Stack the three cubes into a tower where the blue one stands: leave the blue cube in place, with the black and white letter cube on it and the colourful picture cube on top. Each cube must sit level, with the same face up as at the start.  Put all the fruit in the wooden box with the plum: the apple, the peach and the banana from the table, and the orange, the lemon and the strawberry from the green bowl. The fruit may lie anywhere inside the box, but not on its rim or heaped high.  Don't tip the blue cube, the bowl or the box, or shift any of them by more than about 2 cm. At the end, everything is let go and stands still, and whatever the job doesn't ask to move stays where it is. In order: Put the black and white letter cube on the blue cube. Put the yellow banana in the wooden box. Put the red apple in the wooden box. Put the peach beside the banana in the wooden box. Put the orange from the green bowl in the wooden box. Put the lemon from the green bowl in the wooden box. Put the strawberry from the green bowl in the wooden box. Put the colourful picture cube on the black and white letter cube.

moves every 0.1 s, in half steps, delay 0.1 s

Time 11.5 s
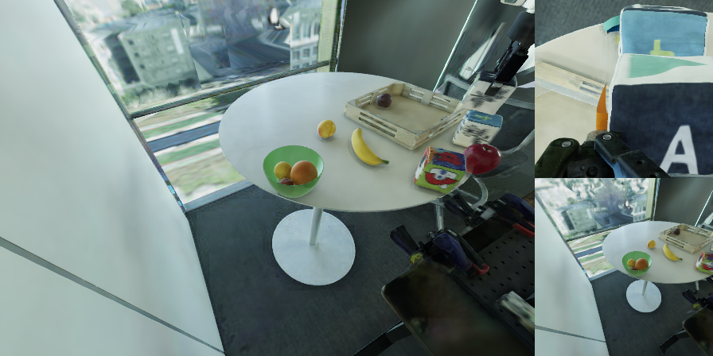C546 R644572397498600501440500420070e642450290

R512490484497506496490
R509490484497504496490
R511490485498504495490
R507490488
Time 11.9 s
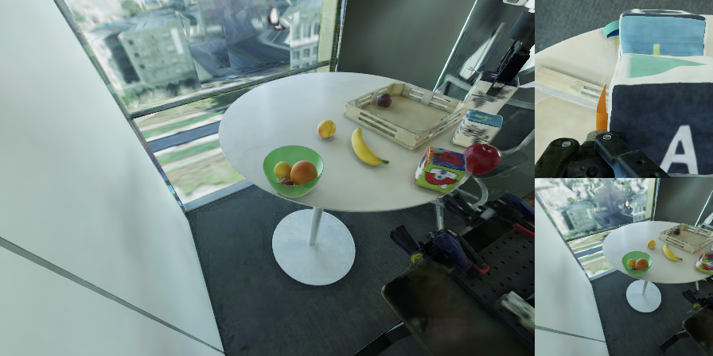C546 R645572396499600501438500421070e643450290

R503494490
R498496495
R497500498
R495502502
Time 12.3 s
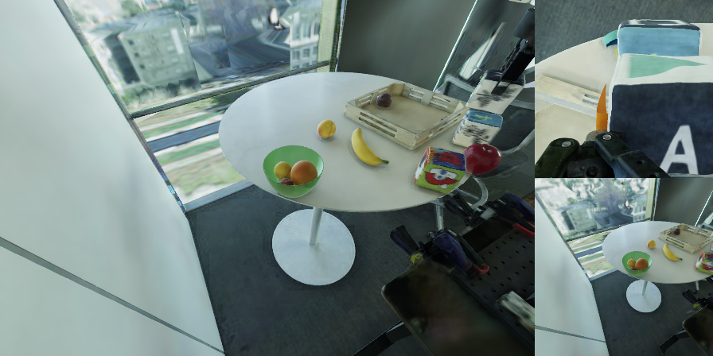C546 R646571395500600501437501422070e644450288

R496502503
R498502503
hold
hold
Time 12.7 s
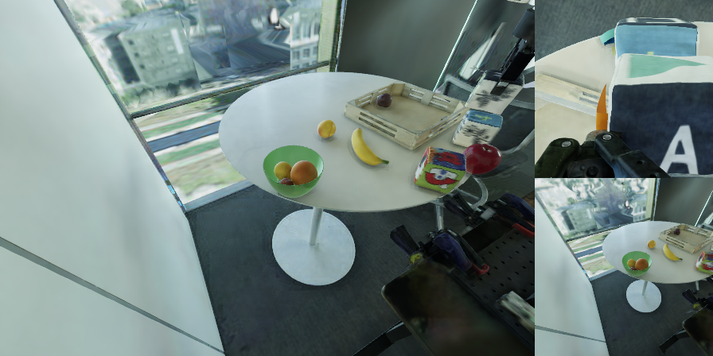C546 R645571394500600501437500422070e644450288

hold
hold
hold
hold
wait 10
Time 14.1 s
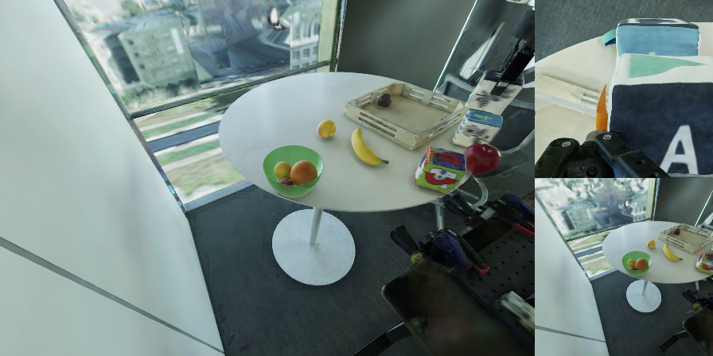C546 R645571395500600500437500422070e643450288

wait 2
R513504493499502502490
R526508487
R526508487
R524516486
R517522486500500500490
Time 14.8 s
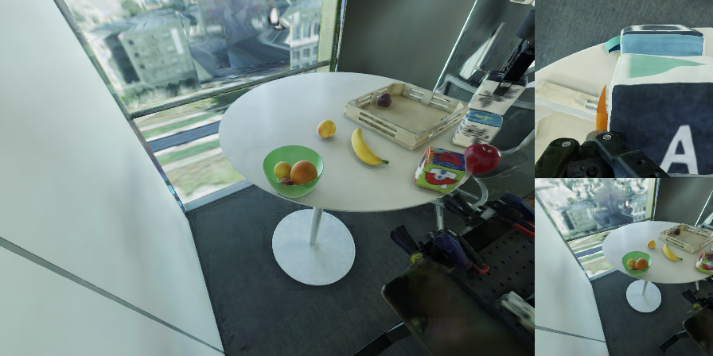C546 R648571394500600500436500423070e644450289

R514526487
R510528490
R509528491
R507528492
